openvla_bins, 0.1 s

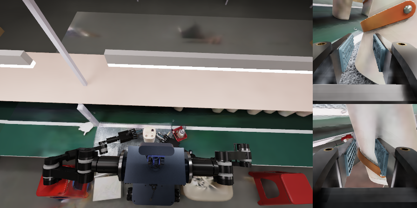R 15 295 1336, -81 -43 40, -58 47 -67, 28. L -140 261 1346, 91 -18 38, 41 60 -68, 29. Camera 1422, 2 -48 -88

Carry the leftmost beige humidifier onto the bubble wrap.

127 133 127 129 125 126 89 128 132 127 129 129 129 90
